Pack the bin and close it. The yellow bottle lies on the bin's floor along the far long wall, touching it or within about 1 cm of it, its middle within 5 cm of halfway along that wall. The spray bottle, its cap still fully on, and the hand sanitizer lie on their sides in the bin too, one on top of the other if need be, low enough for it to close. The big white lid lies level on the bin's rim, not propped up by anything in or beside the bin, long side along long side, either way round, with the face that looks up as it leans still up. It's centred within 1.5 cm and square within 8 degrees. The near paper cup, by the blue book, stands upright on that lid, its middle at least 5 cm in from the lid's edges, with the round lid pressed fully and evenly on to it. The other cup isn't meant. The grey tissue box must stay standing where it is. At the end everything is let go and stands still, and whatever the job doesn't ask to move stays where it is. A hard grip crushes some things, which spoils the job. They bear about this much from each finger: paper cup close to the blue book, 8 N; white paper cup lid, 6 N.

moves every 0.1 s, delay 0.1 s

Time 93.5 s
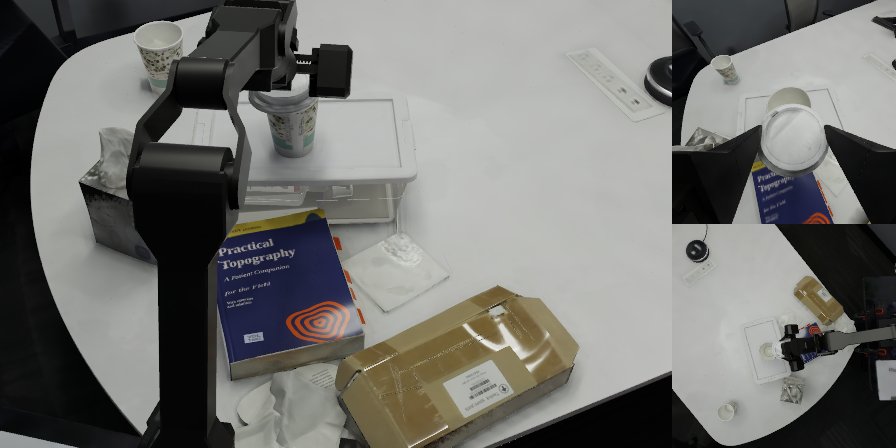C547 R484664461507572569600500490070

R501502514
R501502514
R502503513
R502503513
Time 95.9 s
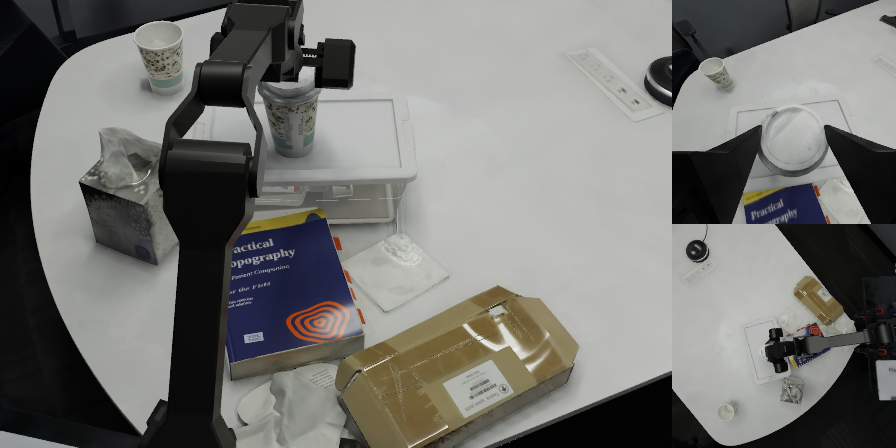C547 R485673476507572569600500490070

R501506499
R500507499
R500509499
R500509500
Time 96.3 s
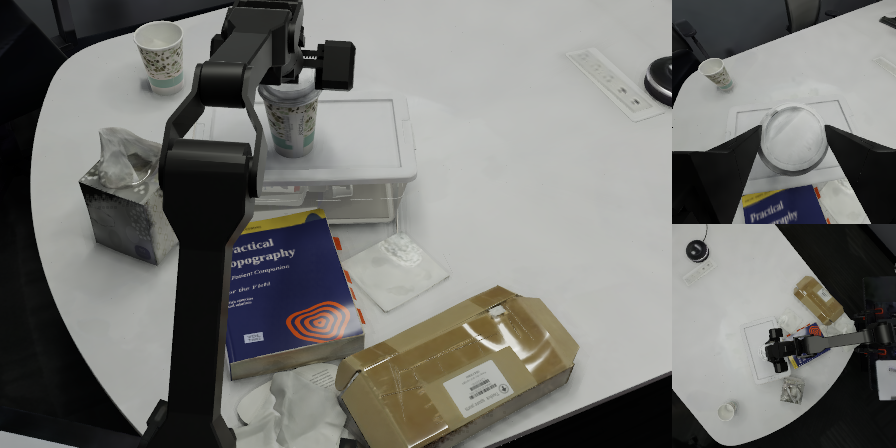C547 R485674477507571570600500490070

R500509499
R500505500
R500504499
R500504499
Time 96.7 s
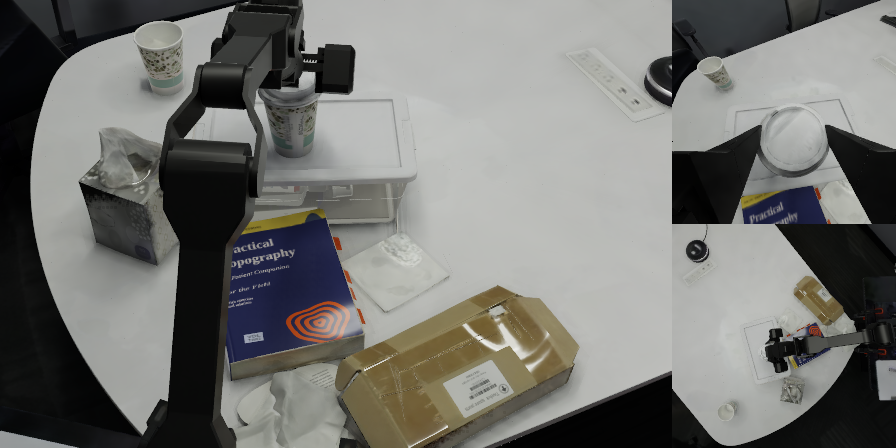C547 R485675477507571570600500490070

R500504499
R500503499
R500503499
R500503499
R500502500
R500502500
hold
R500497500
R500494500
R500492500
R500490500
R500488500
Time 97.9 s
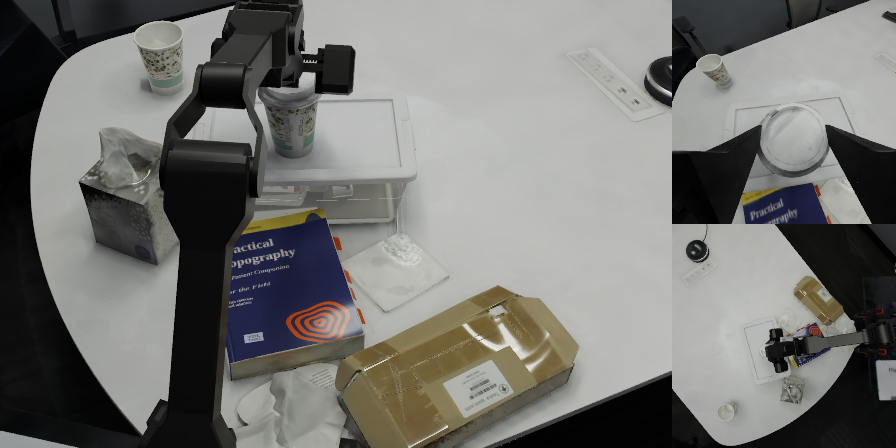C547 R485675476506573568600500490070

R500486501
R500488501
R500490501
R500493501
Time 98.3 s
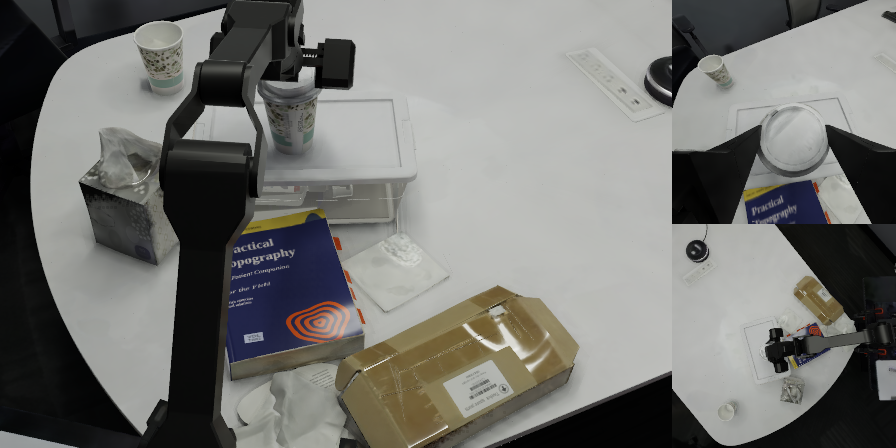C547 R485673476506573568600500490070

R500494501
R500495501
R500495501
R500496501
R500498501
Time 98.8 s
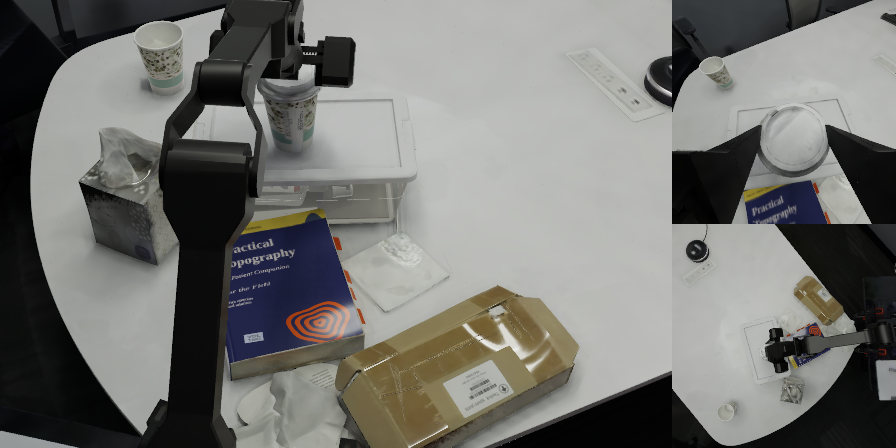C547 R485672476506573568600500490070

hold
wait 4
R500502500
R500504500
R500505500
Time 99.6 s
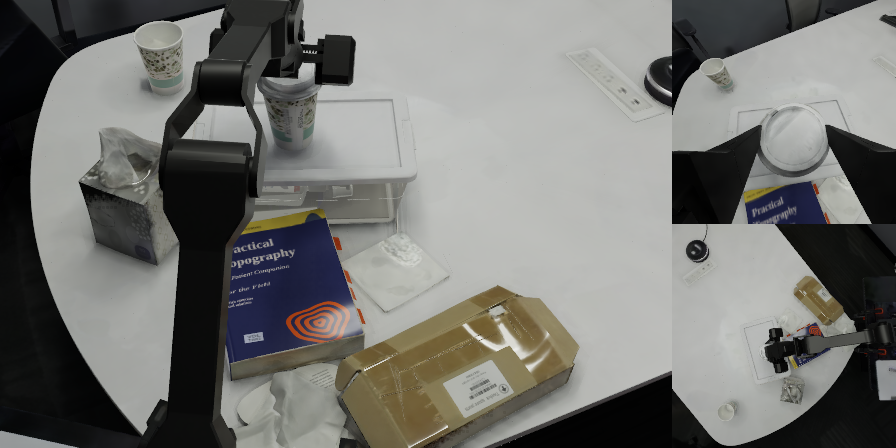C547 R485672476507572569600500490070

R500506500
R500505500
R500506500
R500506500
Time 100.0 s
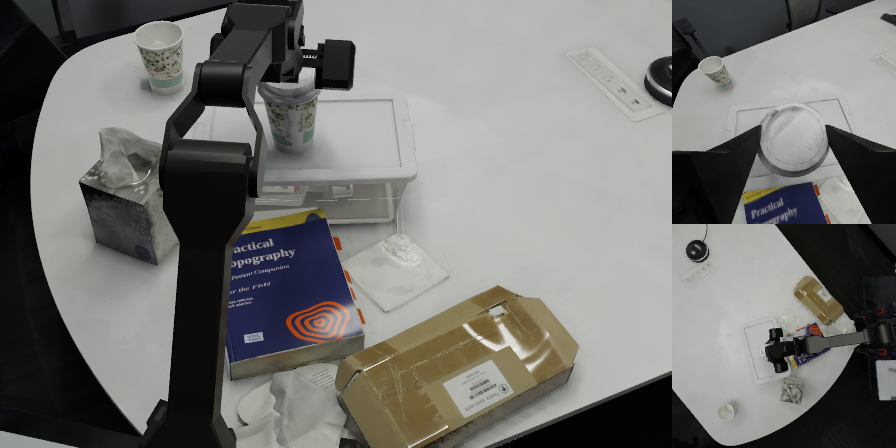C547 R485674476507572569600500490070

R500504500
R500503500
hold
R500500500500500500509
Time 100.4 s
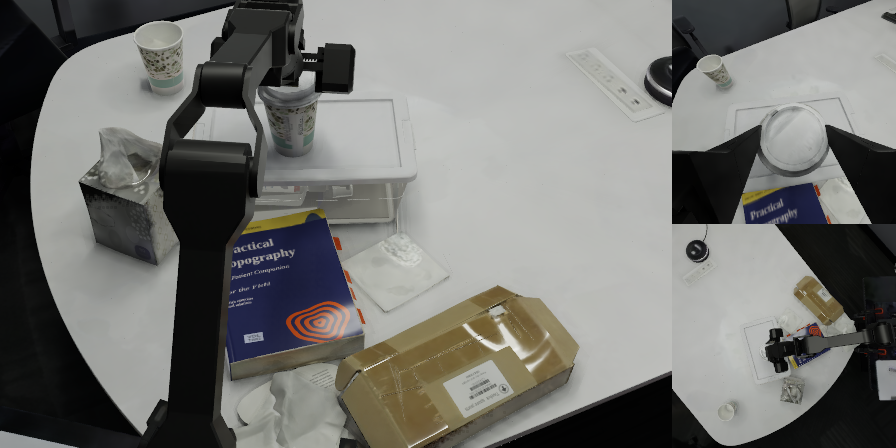C547 R485675476507572569600500490070

R500500500500500500509
R500500500500500500505
hold
hold
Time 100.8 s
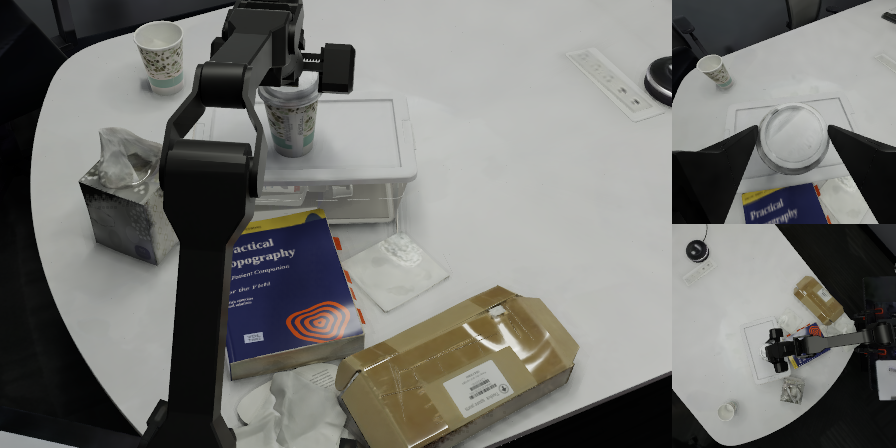C547 R485675476507572569600500490079

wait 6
R500495500
R500490500
R500486499
R500486498
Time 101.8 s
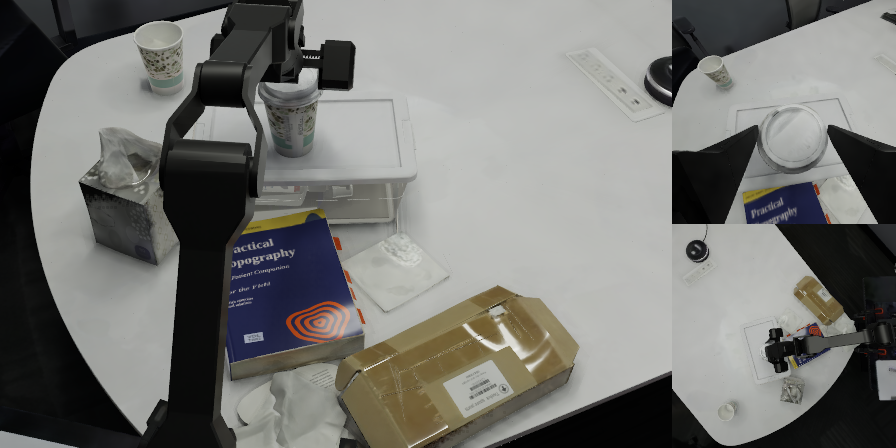C547 R485673476507573569600500490079

R500488495501500500508
R499490492501500500508
R498492490500500500506
R500493489
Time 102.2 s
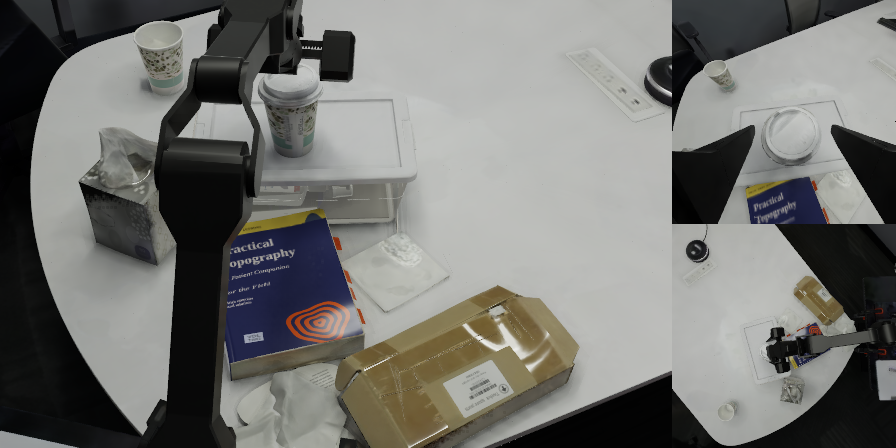C547 R484669474507572569600500490087

R499492489
R499492489
R499493489
R499493489
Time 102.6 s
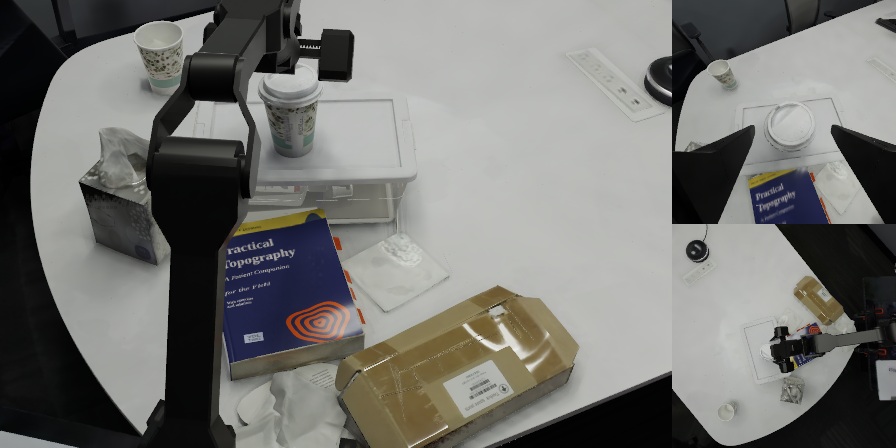C547 R484665470507572569600500490087

R499493489
R499493489
R499493489
R500493490
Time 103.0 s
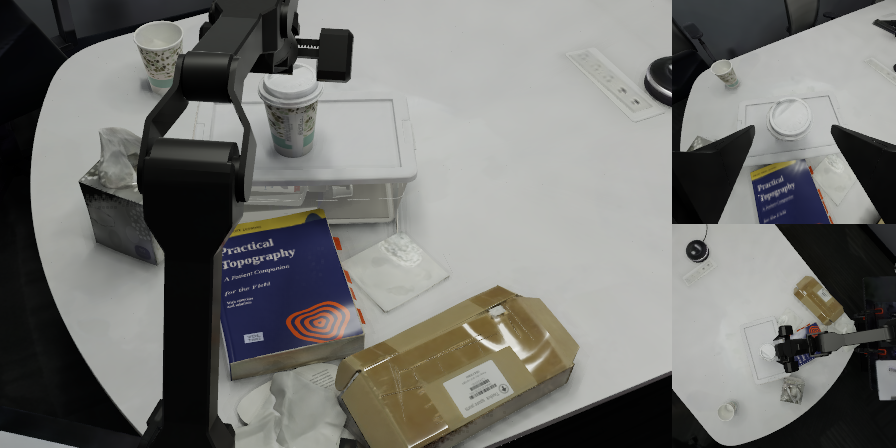C547 R484662465507572569600500490087

R500492489
R500492489
R499496493
R499499498
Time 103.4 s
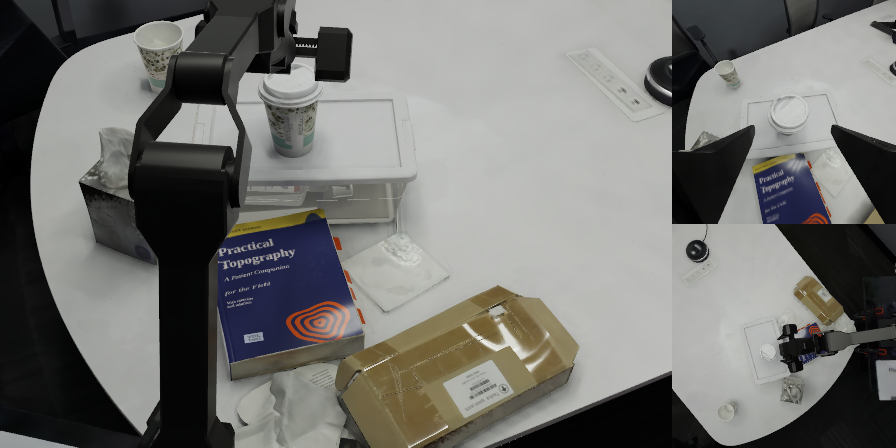C547 R483659462507572569600500490087

hold
hold
hold
hold
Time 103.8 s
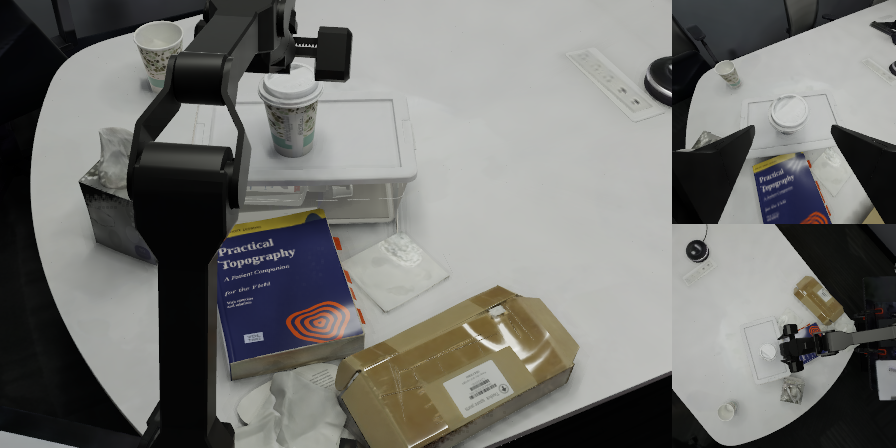C547 R483659461507572569600500490087

hold
hold
hold
hold
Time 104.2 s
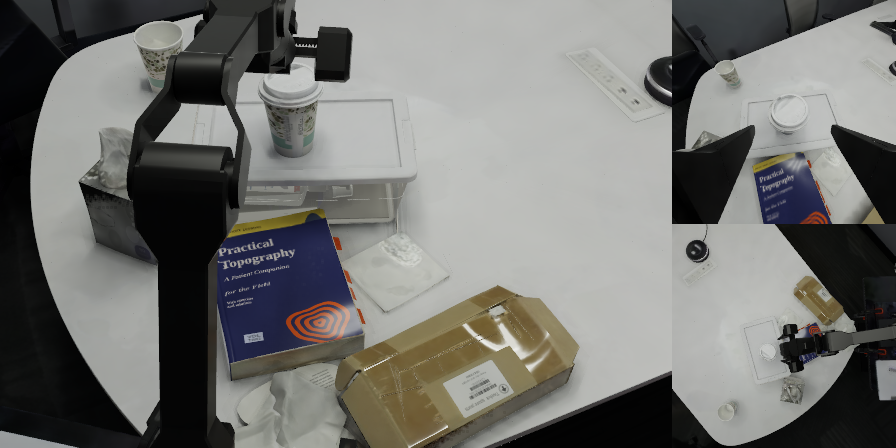C547 R483659461507572569600500490087

hold
hold
hold
hold
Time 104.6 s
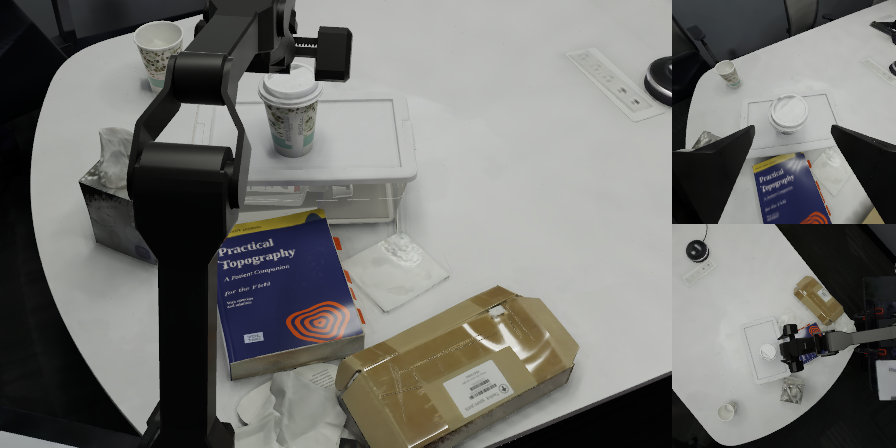C547 R483659461507572569600500490087

done
